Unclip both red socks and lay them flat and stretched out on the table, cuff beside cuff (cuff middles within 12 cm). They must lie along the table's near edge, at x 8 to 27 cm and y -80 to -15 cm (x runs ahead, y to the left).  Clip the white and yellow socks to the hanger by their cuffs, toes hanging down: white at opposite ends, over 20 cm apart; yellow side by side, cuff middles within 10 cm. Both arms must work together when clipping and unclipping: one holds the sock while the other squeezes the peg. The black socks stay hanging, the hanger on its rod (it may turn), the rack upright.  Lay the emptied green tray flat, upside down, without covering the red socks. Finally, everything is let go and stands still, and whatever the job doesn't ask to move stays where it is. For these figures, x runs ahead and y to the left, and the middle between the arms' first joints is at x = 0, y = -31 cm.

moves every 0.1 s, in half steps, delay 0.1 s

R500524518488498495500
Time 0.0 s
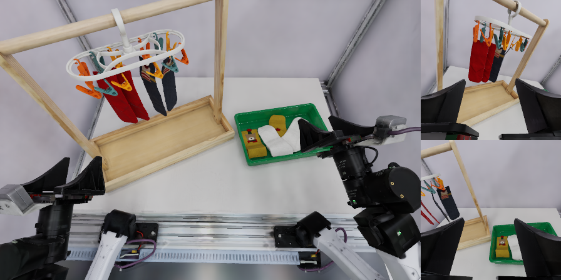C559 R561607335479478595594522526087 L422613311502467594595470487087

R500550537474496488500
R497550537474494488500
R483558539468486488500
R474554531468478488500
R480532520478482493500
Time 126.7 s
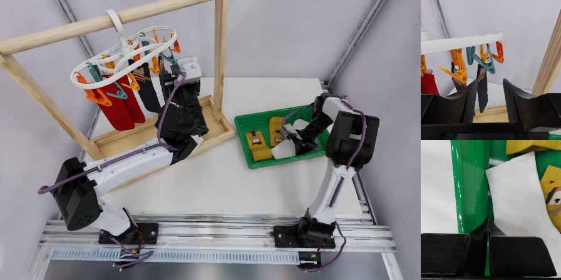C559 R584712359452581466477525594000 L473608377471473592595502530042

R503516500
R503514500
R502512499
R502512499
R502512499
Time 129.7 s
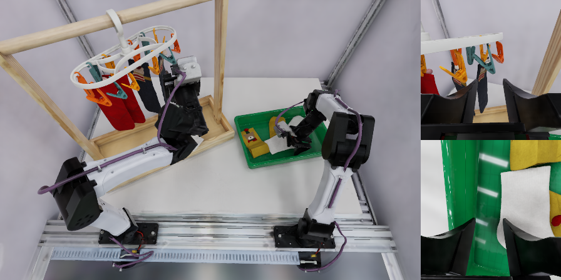C559 R578708364455585472470516594052 L473608377471473592595502530042

R456478520516498510530
R458480518514498509530
R456478514514496509521
R456474514514496509500
R456472514514496509500
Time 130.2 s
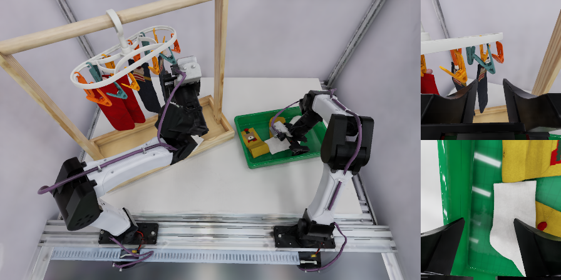C559 R573707366455586477467508594086 L473608377471473592595502530042

R459472514514496509500
R459474514512496511500
R464476513511498509500
R469478511508498509500
R473480508507500508500
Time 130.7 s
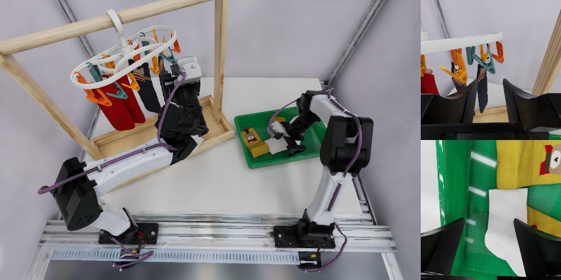C559 R571706367454587479465504594086 L473608377471473592595502530042

R474480507505500509500
R474480507505500509500
R476478505504500507500
R478480506504500507500
R485484505
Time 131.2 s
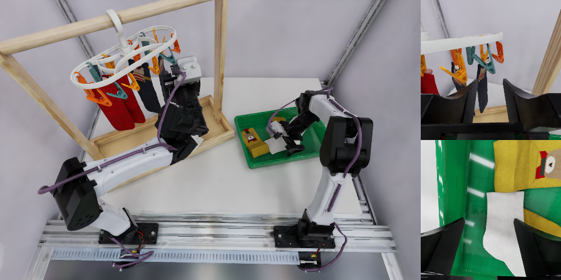C559 R569705367453586480464502593086 L473608377471473592595502530042

R493490504
R500496503
R503496503
R503498503
R503498500
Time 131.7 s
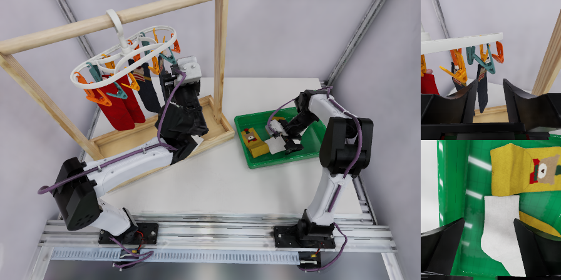C559 R567704368451585482464499593086 L473608377471473592595502530042

hold
hold
hold
hold
hold
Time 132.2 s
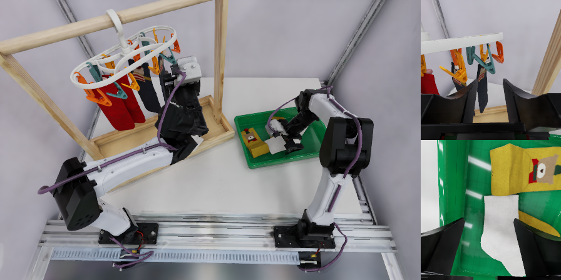C559 R567704368451585482464500593086 L473608377471473592595502530042

hold
R489508512502500499500
R481512521
R478514524
R475522527503498500500
R478532524501498502500
R481538524
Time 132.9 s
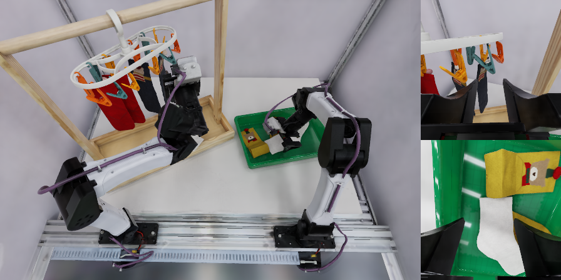C559 R564703370451586483464499593086 L473608377471473592595502530042

R483534523
R484532522
R489534518
R489538515
R491542514
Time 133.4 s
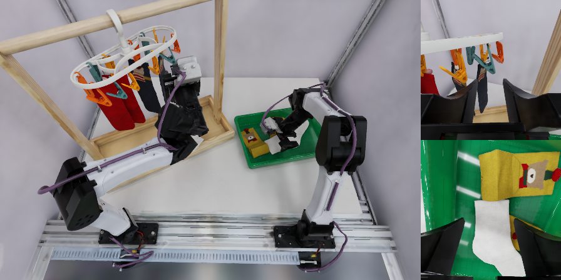C559 R563705372451586483464499593086 L473608377471473592595502530042

R491538511
R490534506
R491532502
R490530501
R492530499
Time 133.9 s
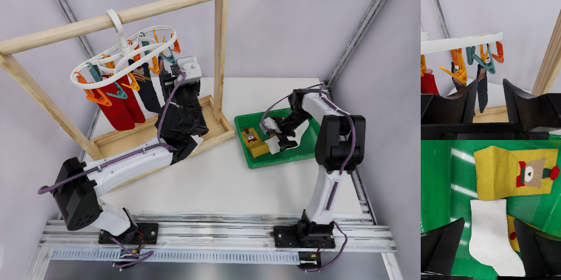C559 R563706373452586484464497593086 L473608377471473592595502530042

R492530499
R493526498
R495518497
R496510495
R499502496
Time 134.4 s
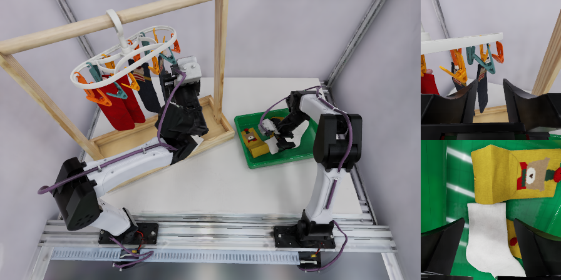C559 R562710374451585483464498593086 L473608377471473592595502530042

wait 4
R500502500
R500508500
R500512500
R500516500
R501516502
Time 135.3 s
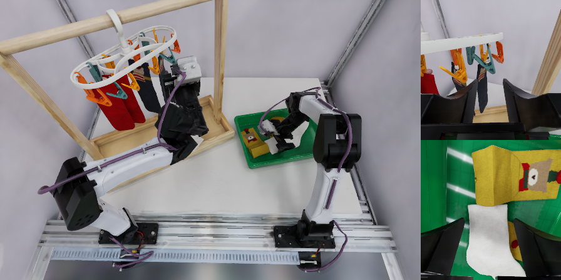C559 R562711373451585483464498593086 L473608377471473592595502530042

R501518502
R501516502
R501512502
R500508503
R501506504
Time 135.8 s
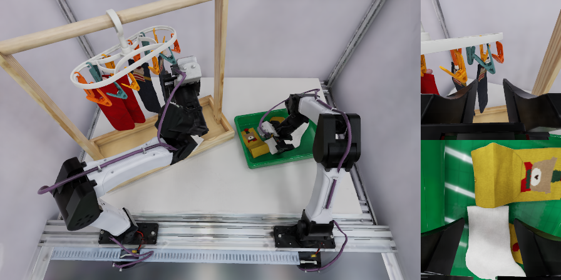C559 R562713373451585483464498593086 L473608377471473592595502530042

R501506502
R501504502
R501504502
R501504502
hold
R501504502
R501504502503500500495
R501504502503500500495
R501504502503500500490
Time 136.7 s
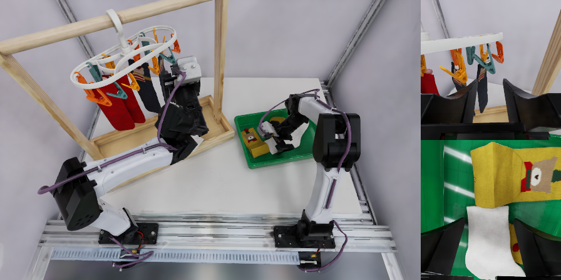C559 R562713373451585482464498593084 L473608377471473592595502530042

R500502503503500500490
R500502503503498500490
R501502504503498500490
R501502504503498500490
R501502504503498500495
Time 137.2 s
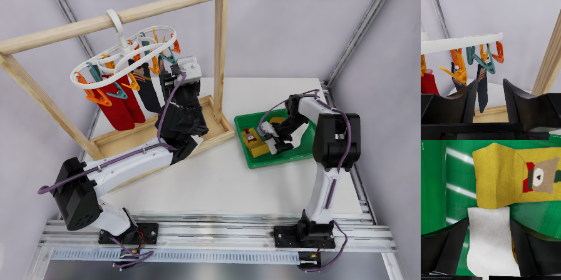C559 R562713372451585482465500594073 L473608377471473592595502530042

R501502504503498500495
R501502504503498500495
R501502504503498500505
R501502504
R501502504
R501502504
R501502504
R501502504
R501502504
R509496508 L499508511500494500494
R516490510 L498516523500486500494
R519478513 L496520532500482500492
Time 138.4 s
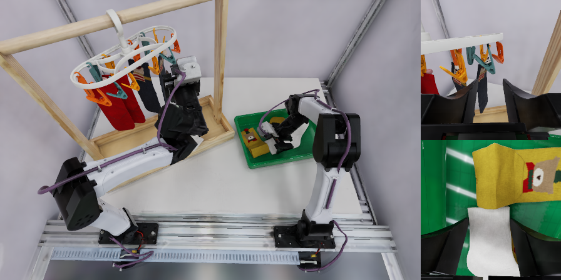C559 R562713372450585482464499593072 L473608377471472592595501531037

R520466514 L496526541498480501495
R522448516 L486510542500484500500
R519428510 L475492538503488495500
R516418500499506498500 L475482535505492493500
R515414493497510500500 L482484540503496495500
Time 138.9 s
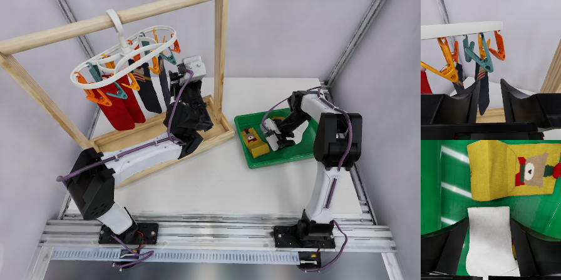C559 R563709376450585484463495593072 L471612383464473589592503539033

R516412488496522501500 L487488537500498497505
R519402491497532505500 L493490535500502500505
R519394497499546508500 L495484525501504502516
R517390501502552511500 L495476515501504502513
R514392501501556513500 L494466508501504502516
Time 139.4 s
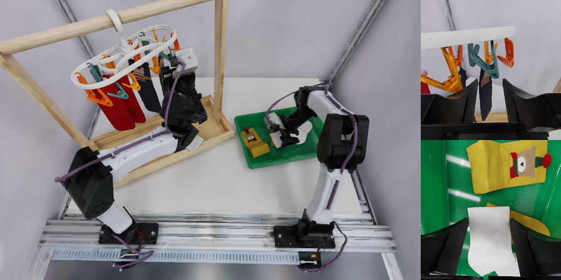C559 R567702376446583490478497597072 L467612388462474589591503540049

R511402501499558514500 L489456502504502499508
R511412498497560515500 L489444499506502498505
R511418498497562515500 L487436498506502495500
R511420498499556514500 L492434499506502495500
R508422501502550514500 L492436499506502498500
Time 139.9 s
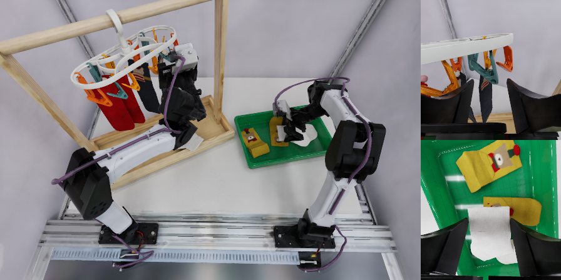C559 R570692377440580508510497599072 L467608388462474589592504540056

R507424502503544513500 L494450502504502499494
R507428502503542513500 L497464503504502499494
R508420503503546513500 L497472503504502499489
R511410504503550516500 L497474503504500499489
R513398502506550516500 L500474503504500499489
